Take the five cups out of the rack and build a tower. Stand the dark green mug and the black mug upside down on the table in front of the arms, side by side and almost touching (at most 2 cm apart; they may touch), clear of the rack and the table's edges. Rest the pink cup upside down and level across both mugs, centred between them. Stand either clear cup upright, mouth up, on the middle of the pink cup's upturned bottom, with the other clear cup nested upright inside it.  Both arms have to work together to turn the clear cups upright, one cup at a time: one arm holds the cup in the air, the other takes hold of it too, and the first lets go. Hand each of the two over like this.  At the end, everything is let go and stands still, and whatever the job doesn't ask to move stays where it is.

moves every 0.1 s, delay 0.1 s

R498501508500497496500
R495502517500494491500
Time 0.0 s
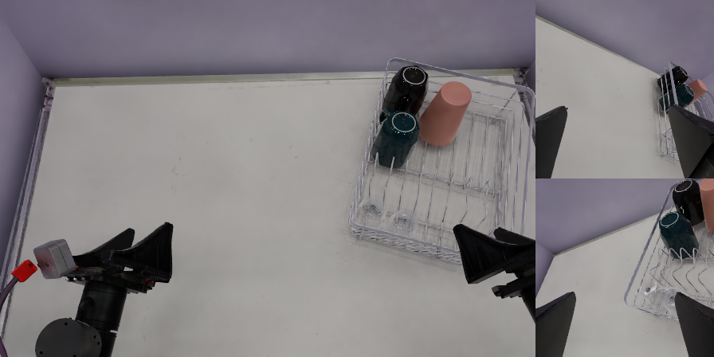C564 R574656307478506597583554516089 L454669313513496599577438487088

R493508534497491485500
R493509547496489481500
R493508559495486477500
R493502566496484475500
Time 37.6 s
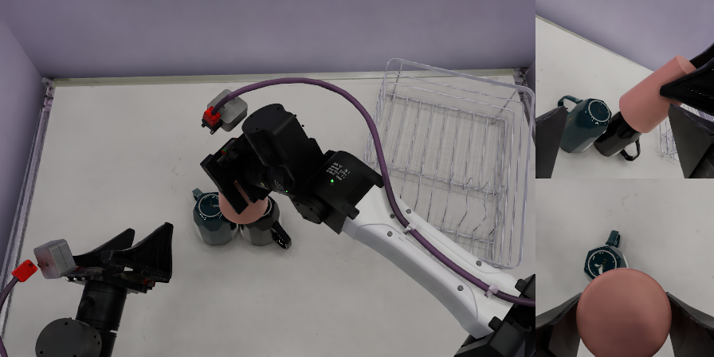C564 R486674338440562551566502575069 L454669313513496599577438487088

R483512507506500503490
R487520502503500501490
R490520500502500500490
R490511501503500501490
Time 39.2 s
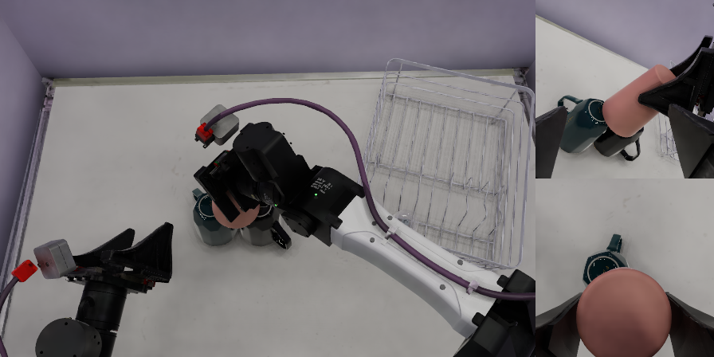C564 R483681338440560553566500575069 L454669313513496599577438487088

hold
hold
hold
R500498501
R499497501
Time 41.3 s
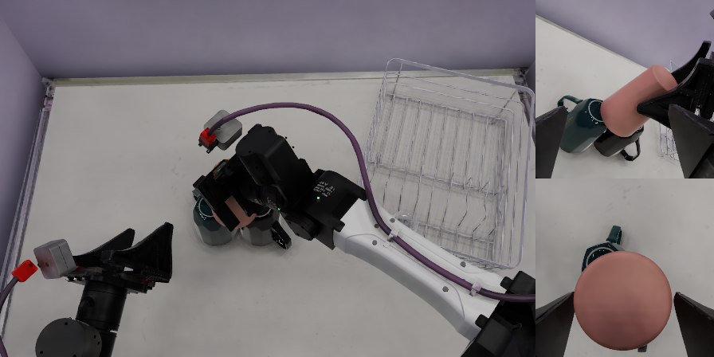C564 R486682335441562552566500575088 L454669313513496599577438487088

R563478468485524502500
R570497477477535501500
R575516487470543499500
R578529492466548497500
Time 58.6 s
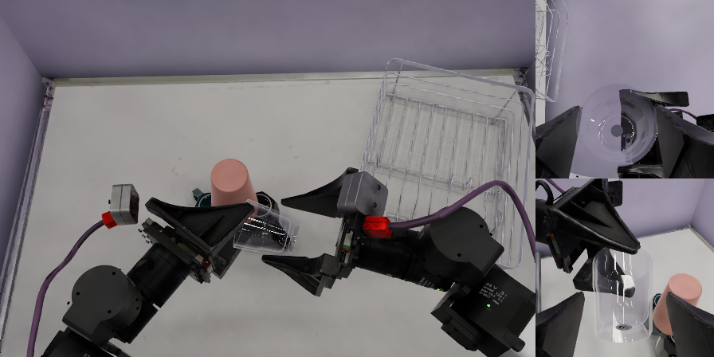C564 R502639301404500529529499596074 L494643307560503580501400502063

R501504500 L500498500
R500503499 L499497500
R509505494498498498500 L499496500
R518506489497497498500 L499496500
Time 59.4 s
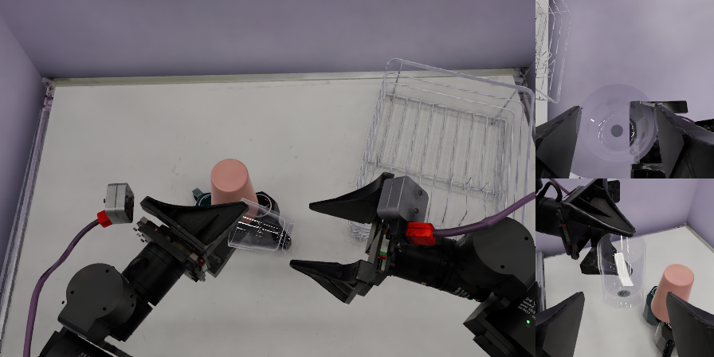C564 R513636298406498533533502594074 L491644309559503580503400502063

R529549523461534505500 L486507506515507539490
R525557530457539505500 L489506507517507544490
R523559529456539505500 L490509507517507546490
R523557524457539505500 L489512508516506547490
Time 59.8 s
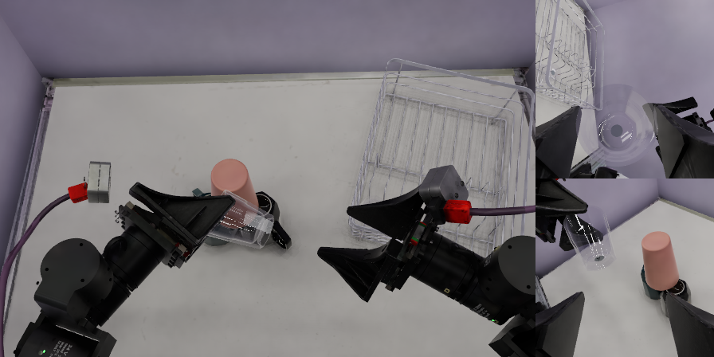C564 R522642302418506558556531577074 L485644312559511580533406489063

R524554523458539506500 L486513510516505547490
R524553521459539505500 L484512511516505548490
R523547520460539506500 L483510512516504548490
R523540517461539506500 L483509512517504548490
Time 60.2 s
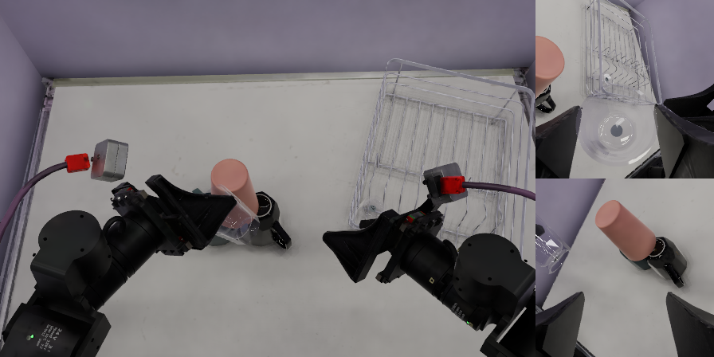C564 R527655308441529575574556537074 L483646315556522580566430473063

R523538516462539506500 L484507511517504547490
R524540514462539506500 L486506510517504547490
R525542512461539505500 L488504509515504543490
R526542511461539505500 L489502509514503539490
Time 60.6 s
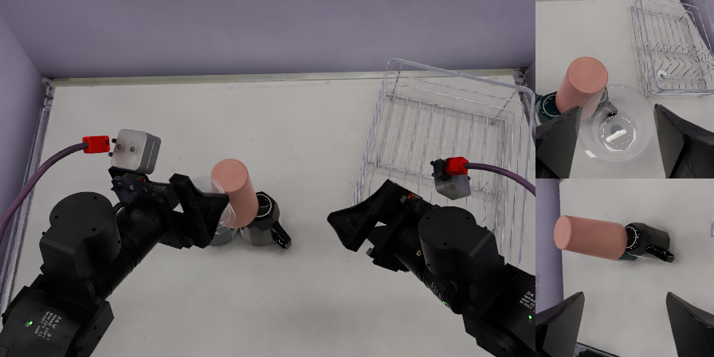C564 R531663312463553576574566490074 L479647319548531582587467462063

R528540511461540504500 L493500506510503529490
R528540510460539504500 L496499504507503521490
R527540508460539503500 L498498502504502513490
R525539506459538504500 L499497501502501509490
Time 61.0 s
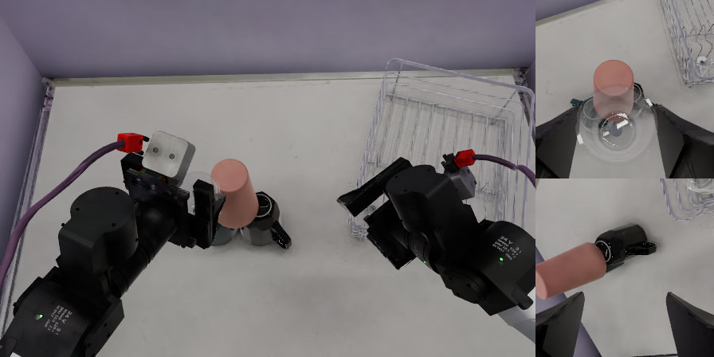C564 R536670318484576563558559444074 L478648320542534584590494458063

R523540506460536505500 L499496500501501506490
R523540507460535505500 L500496500500501504490
R527546514463532505487 L500496499500501503490
R529550520466529505487 L500496499
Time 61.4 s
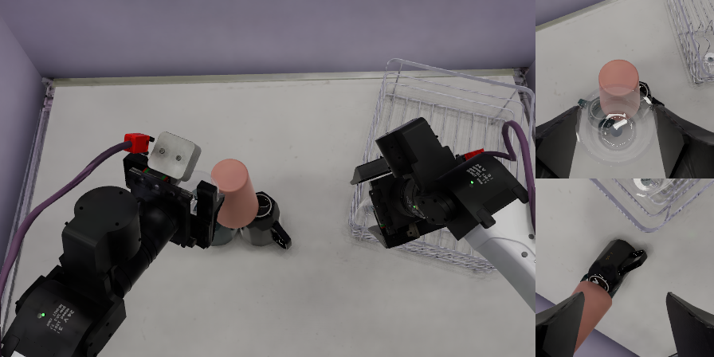C564 R541678326496592538530537412073 L478648321541535584590498457063

R529550519473522503490 L501496499
R527546517478516502500 L501498499
R520535510484510500500
R516527506488507500500
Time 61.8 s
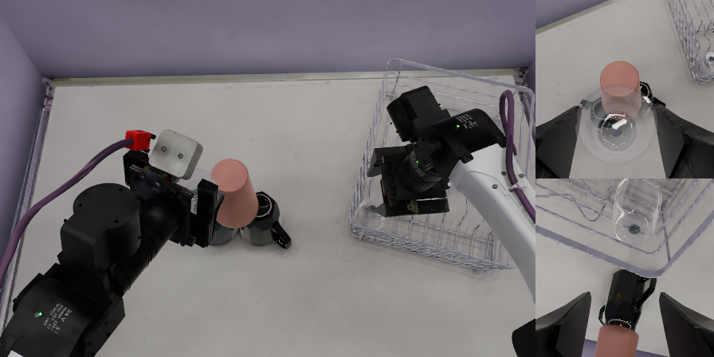C564 R549691336499598517507517402062 L478647321541535584590500457063

R512519499491505499500
R509514494492503499500
R506511493493502499500
R505511492493501499500
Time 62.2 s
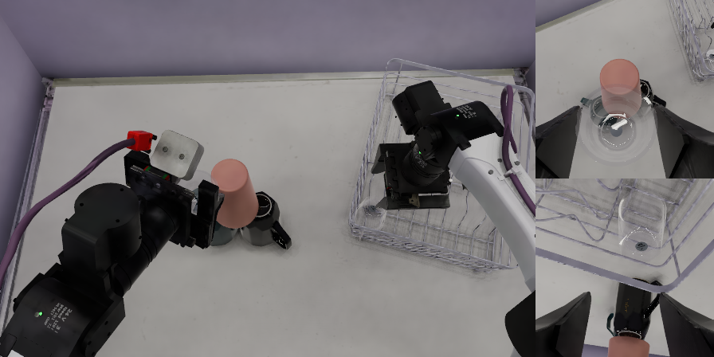C564 R551694339499599514503514401062 L478647320540536584590500457063

R506511492493501498500
R506511492493501498500
R506511493494501498500
R505507494495501499500
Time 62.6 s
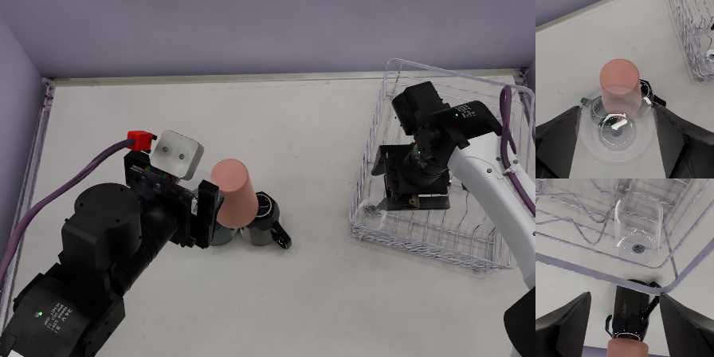C564 R551695338499599511503511401062 L478647320540536584590500457063

R503503496
R501502496
R500501498
hold
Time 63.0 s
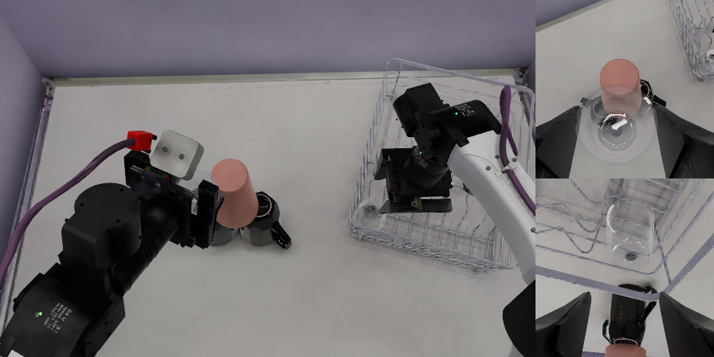C564 R552696337500600508502508400062 L478647320540536584590500457063

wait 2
L504499507501500499490
L507497514
L512497523
L515496530503500499490
R499508500497497500500 L517494533503500498490
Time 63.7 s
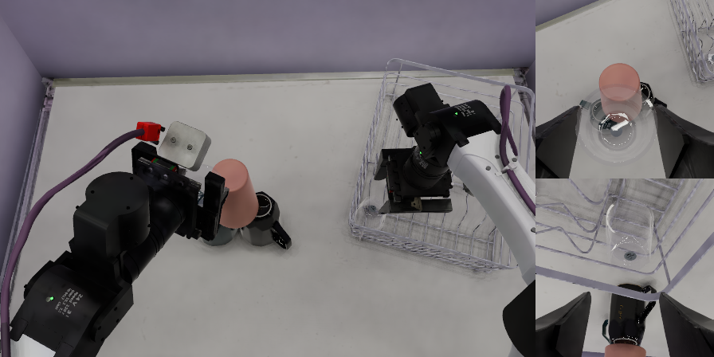C564 R552696337500600508502508400062 L480649324540538583590500457063

R499515499494493500500 L518494534504500498490
R499523502494493500500 L517493532504500498490
R499524505495493500500 L515494529504500498490
R500521506499495501500 L511496521504500498490
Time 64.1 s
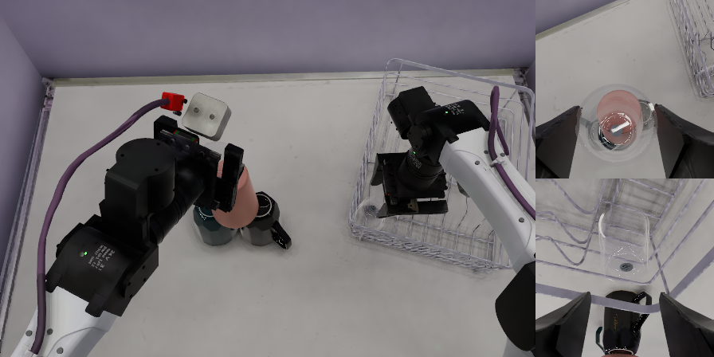C564 R552702337500600501505501400062 L485650334540538583590500456063

R500521508502496501500 L508497515504500498490
R500522507503497501500 L505499510504500498490
R500526504502498501500 L504502507503500498490
R501526501501498500500 L502509504501500499490
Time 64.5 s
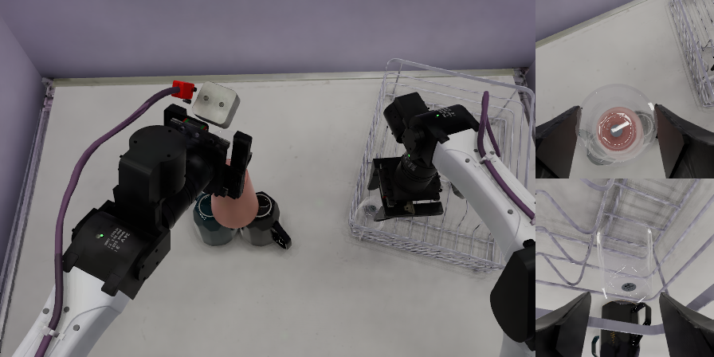C564 R552708337500600500507500400062 L487650339541536584590500456063

R502526498499498500500 L501518502
R502519499 L500520500
R501512500 L500516500
R501506501 L500508500
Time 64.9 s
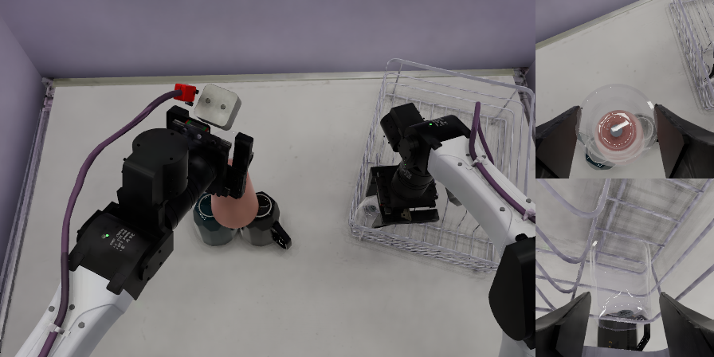C564 R552714337500600498507498400062 L487653340541535584590500456063

R501504501 L500504500
R502504500 L500506500
R502504500 L499506499
R502504499 L499506499
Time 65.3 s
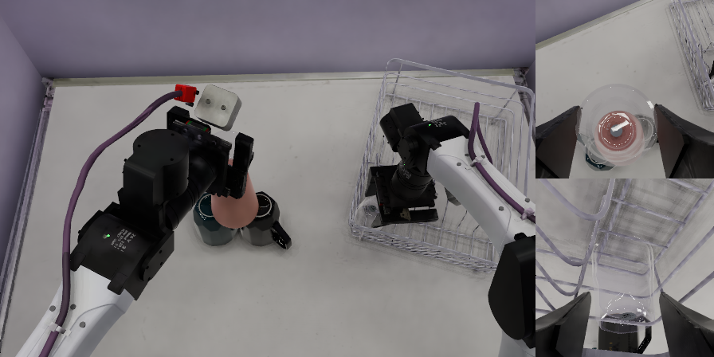C564 R552715337500600499507499400062 L487653340541535584590500456063

R501502500 L499504499
hold
hold
hold
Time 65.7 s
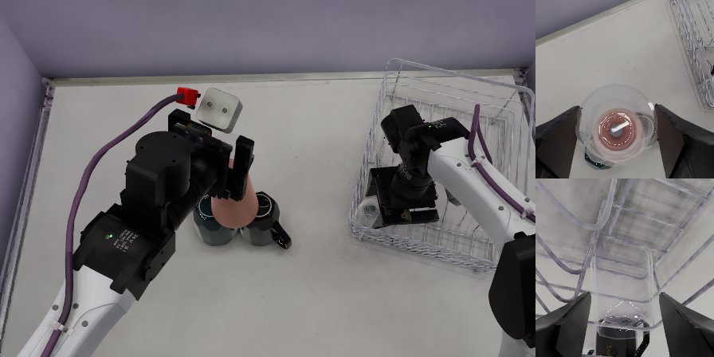C564 R552716337500600499509499400062 L487655340541536584590500456063

hold
hold
R500499500500501500460 L499499499500500501526
R500499500500501500460 L499499499500500501525
R500499500500501500460 L499499499500500501524
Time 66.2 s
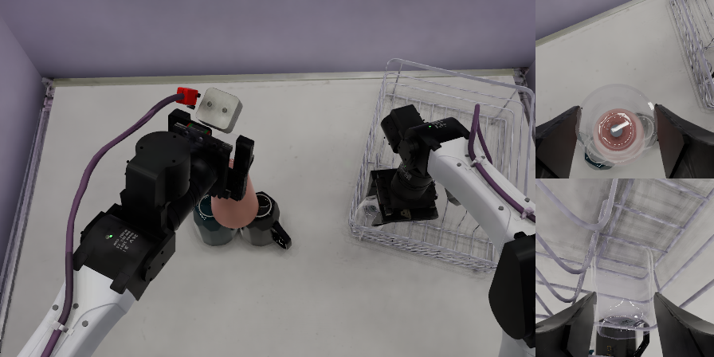C564 R552716337500600499509499400052 L487655340541536584590500456074

R500499500500500500460
R500499500500500500460
R500499500500500500460
hold
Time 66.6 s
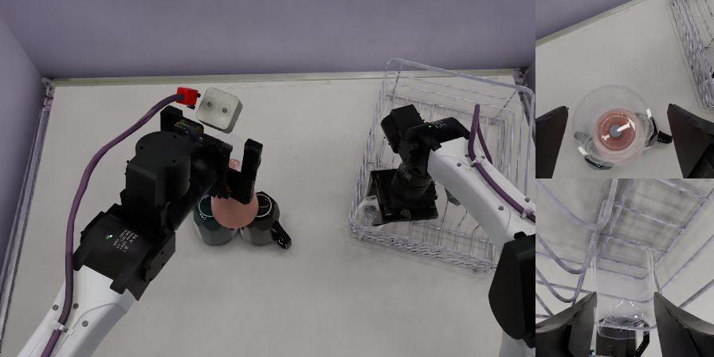C564 R552716337500600499509499400051 L487655340541536584590500456087

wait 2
R501490494498500499490 L495498491498500501500
R503480489496500498490 L491497483497500501500
R503463488496500499490 L487492474497500501500
R503447490497500499490 L485488470
R502433493501500501490 L486489469497500500500
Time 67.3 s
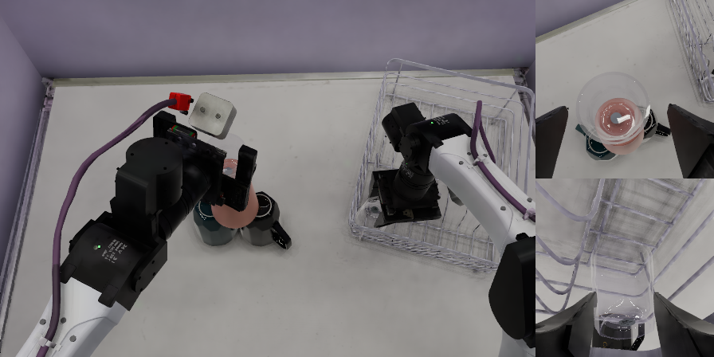C564 R553712336501600496509496400051 L485652335541536584590500456087

R503426491504500501490 L487493469495500499500
R502423493509497502490 L492496469492499492500
R501418497515495502490 L497494468490499486500
R491420500527485500490 L503493470487498476500
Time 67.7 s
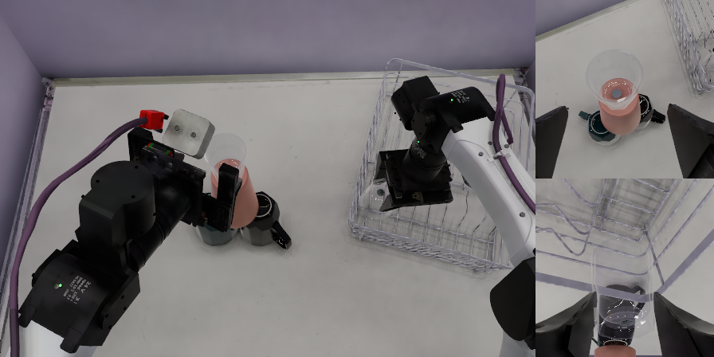C564 R552694337499600501509501400051 L481646326541534585590497457087

R483425500537476498490 L508494471484499469500
R476437492541469494490 L511498474482499466500
R467446490544464493490 L511504477479498465500
R465453492545463492490 L511505479479498465500
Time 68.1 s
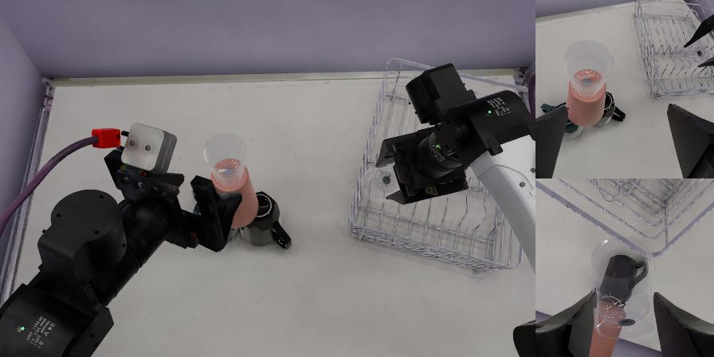C564 R549676334496596527528527408051 L482639316549528583586470459087

R465457495545463492490 L511502480480498464500
R465455497546464492490 L510499481481497464500
R464451497548464493490 L510495482482497463500
R463448496549464494490 L509492483483496463500
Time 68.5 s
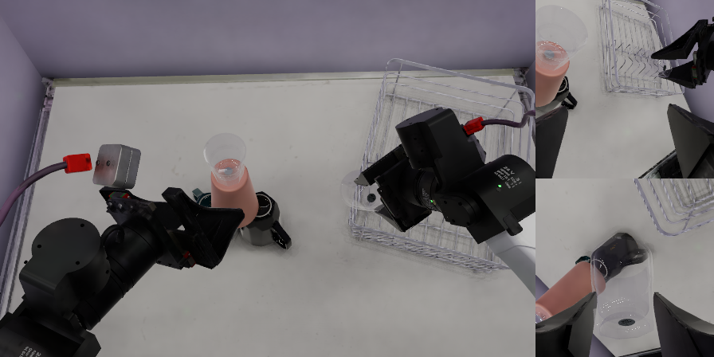C564 R539668326485583554559551438051 L484639308555524580573439469087

R463446494549464495490 L508493484483496463500
R461444493549464496490 L507493486483496463500
R461443491549464496490 L508492486484496463500
R460444488549463497490 L508492486484496463500
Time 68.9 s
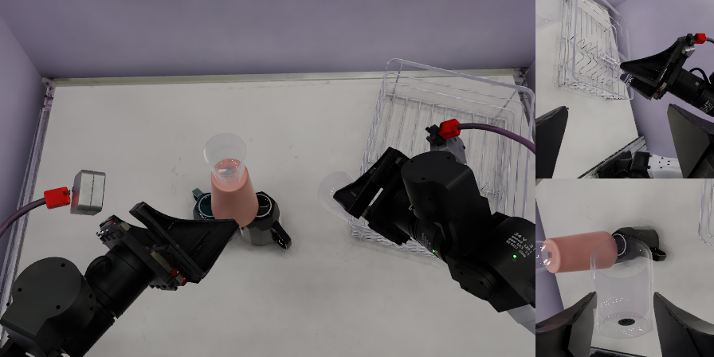C564 R530660320466561571577562484051 L484637302557516580549415481087

R459443484549462498490 L508493486484496463500
R458442480549461499490 L508494487485496466500
R457441477549460499490 L506496489486495468500
R458441475549459500490 L507499492488497476500
